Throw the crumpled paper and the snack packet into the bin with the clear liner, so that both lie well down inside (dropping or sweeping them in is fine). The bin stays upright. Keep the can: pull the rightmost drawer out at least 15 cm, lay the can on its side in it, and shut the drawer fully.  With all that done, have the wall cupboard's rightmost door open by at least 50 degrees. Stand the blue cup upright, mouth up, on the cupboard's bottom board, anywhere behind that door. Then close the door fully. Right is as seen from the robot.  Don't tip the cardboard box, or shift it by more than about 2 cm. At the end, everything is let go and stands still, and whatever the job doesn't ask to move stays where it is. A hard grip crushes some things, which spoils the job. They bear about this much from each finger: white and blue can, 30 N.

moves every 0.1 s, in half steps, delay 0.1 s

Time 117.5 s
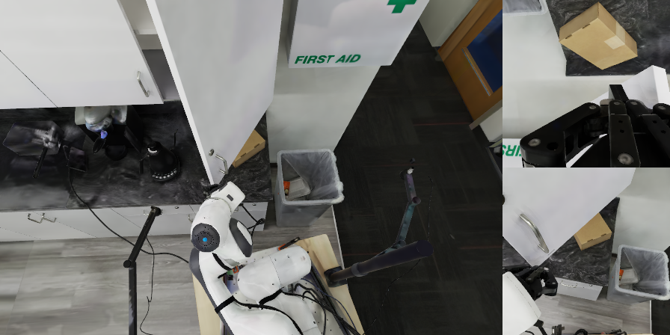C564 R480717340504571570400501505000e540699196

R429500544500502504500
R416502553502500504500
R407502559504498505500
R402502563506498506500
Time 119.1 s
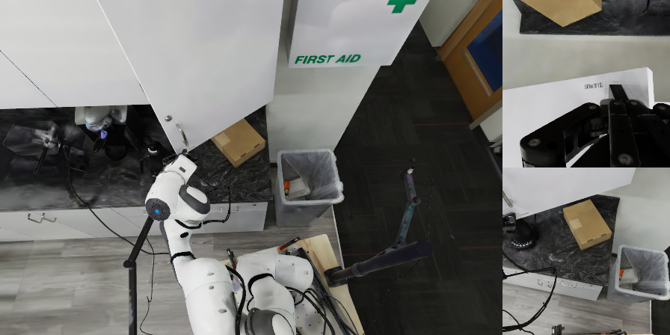C564 R439717376499555584400502497000e499672224

R432496594509496508500
R434494595509496508500
R436494597509498508500
R440492597509498508500
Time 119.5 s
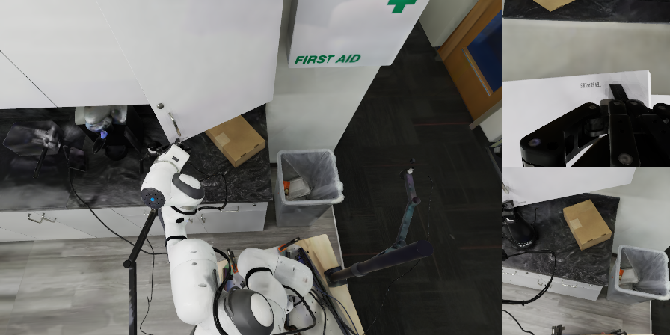C564 R432718387497551586400502495000e489671233

R442490598510496506500
R448488600510496506500
R450486601511496509500
R452484600511496509500
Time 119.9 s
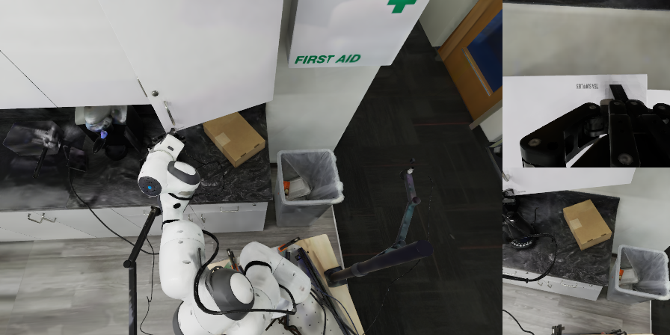C564 R426719400495546588400502493000e480672244

R456484598512496508500
R460482591512496508500
R466480583512496508500
R469478578513496509500
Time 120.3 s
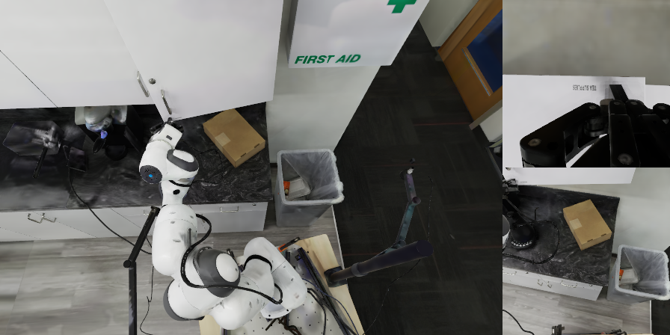C564 R421719413493542590400502491000e472675255

R471478574515496507500
R475478569515498507500
R476478568515498507500
R477476559513500506500
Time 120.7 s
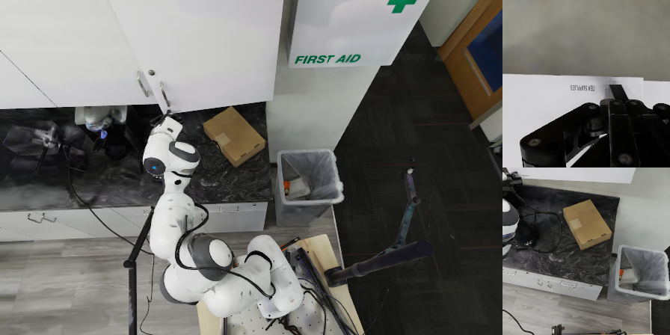C564 R419719422490538592401502488000e468677263

R479476551510500506500
R480476546508500505500
R480476542507500507500
R484476532506500506500
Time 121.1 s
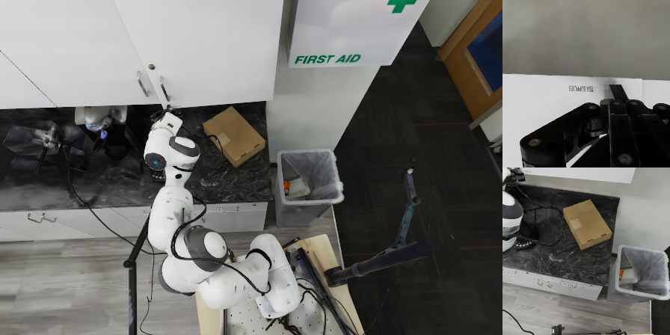C564 R418720428490537593401502488000e465680268

R486474529506500506500
R485474526506500506500
R485474526506500506500
R485474526506500506500
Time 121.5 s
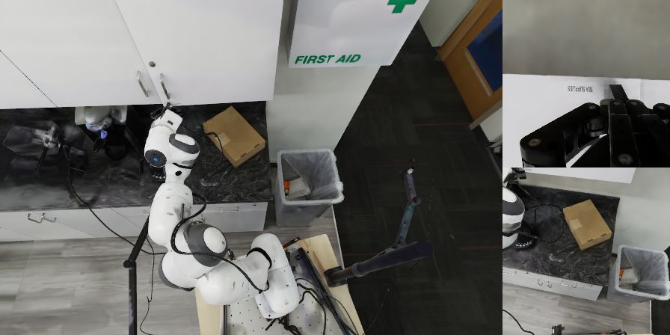C564 R418720431490536593401502488000e465680271

R487476527506500506500
R488476526506500506500
R488476526504500505500
R487476525504500505500
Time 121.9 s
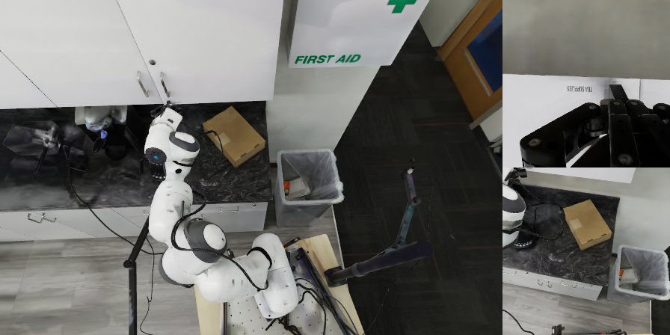C564 R418720433490536593401502488000e465681273

R489474521504500505500
R489474517504500505500
R489474514504500505500
R490474515504500505500
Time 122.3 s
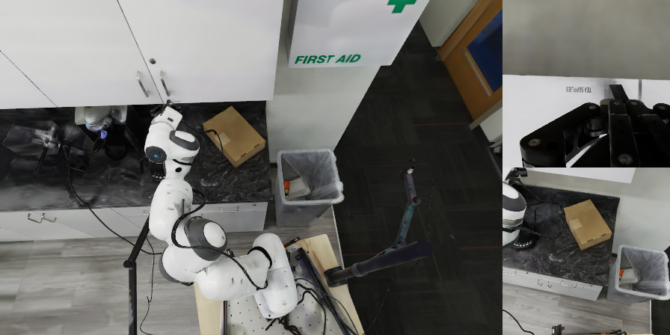C564 R417720434490536593401502488000e464681273

R490474515504500505500
R491474513504500505500
R491474513504500505500
R491474513504500505500
R499486487504500505500
R504498460504500505500
R506502454504500505500
R514502433504502505540
R520498420504502505540
R531496411504502505540
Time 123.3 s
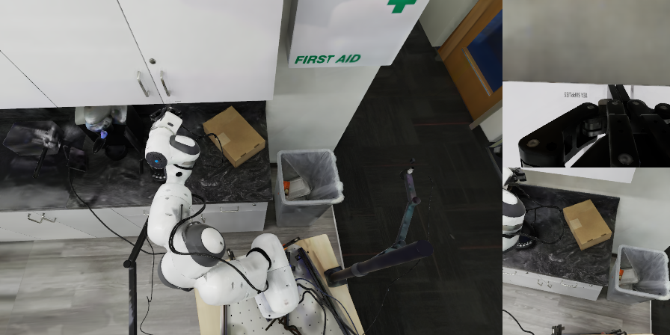C564 R417722427489536593401502487012e464681268

R537498409503502507540
R535496430503502507540
R536498440503504507540
R534496451503504507540
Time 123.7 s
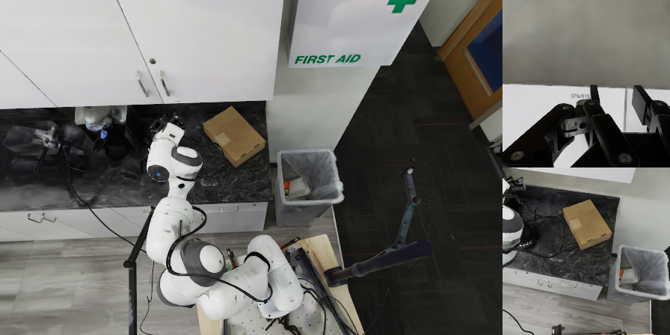C564 R420723417489536593401503487046e465681258

R532496454503504507540
R528494456505504508533
R523492465505504508525
R522490469505504508516
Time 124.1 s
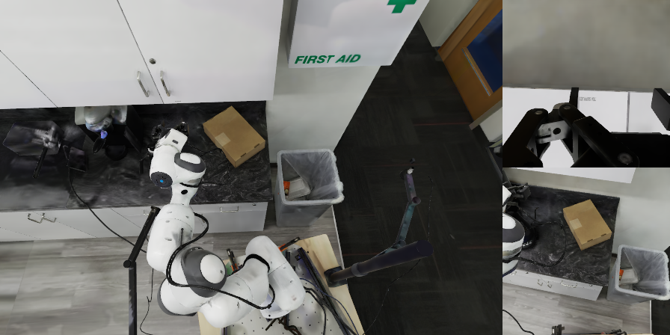C564 R423725412489536593401503487085e466681253

R520490472505504508507
R520488472505502508500
R521488471503502507500
R521490471503504507500
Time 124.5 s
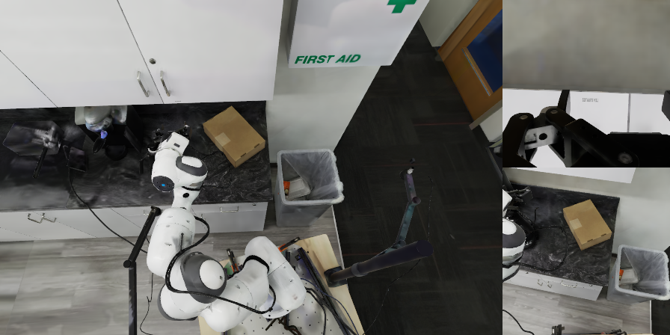C564 R425725410489535593401503487088e466681251

R516488475503504507500
R513488480503504507500
R512486484503504507500
R513486487503504507500
